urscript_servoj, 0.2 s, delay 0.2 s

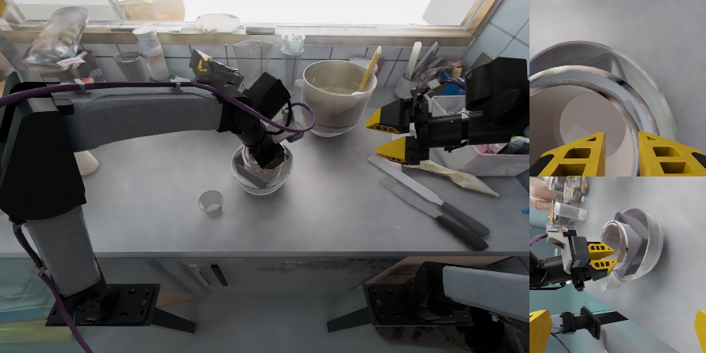R joints -8 69 60 -52 -55 14, 275 -243 254, 39 77 -50, 10 -57 -81, 92. L joints -49 112 93 -41 0 12, 319 -29 141, 31 -37 -87, -86 -50 -10, 17. Camera -75 1 568, 61 -1 -79, 0 -100 1
servoj([-0.1480, 1.2082, 1.0521, -0.9064, -0.9644, 0.2380]) # right
rq_move(3) # right
servoj([-0.8584, 1.9604, 1.6208, -0.7222, 0.0082, 0.2162]) # left
rq_move(210) # left

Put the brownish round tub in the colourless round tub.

rq_move(0) # right
servoj([-0.8580, 1.9603, 1.6897, -0.7991, 0.0087, 0.2166]) # left
rq_move(202) # left
